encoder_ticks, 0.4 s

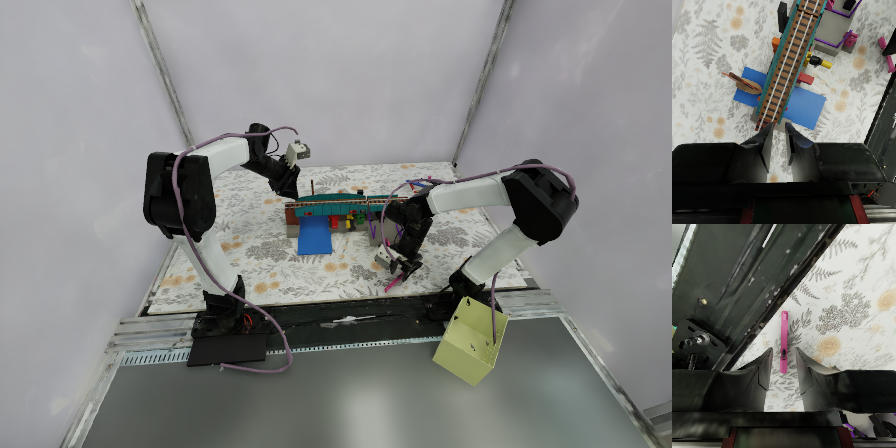R joints 38 76 37 -54 -29 -94, 102 -152 33, -33 36 -87, 75 66 -1, 35. L joints -14 88 72 -41 37 45, 336 140 175, 28 -68 -67, -93 -36 -3, 22. Camera -381 67 707, 73 -6 -69, -8 -100 0
2485,2913,2467,1439,1714,984,35,1890,3051,2864,1585,2466,2557,22

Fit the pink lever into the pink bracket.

2492,2923,2458,1463,1708,994,35,1890,3051,2864,1585,2466,2557,22
